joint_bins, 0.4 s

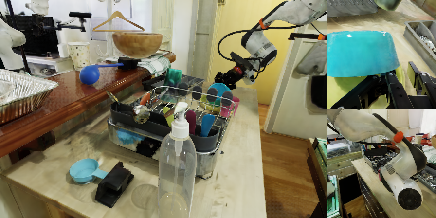R joints -57 38 6 -104 65 110 24, 540 -332 65, 63 63 -46, 77 -58 26, 22. Camera 399 615 390, 36 -82 -44, -91 -42 3

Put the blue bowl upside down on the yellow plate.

141 127 119 129 117 149 165 167
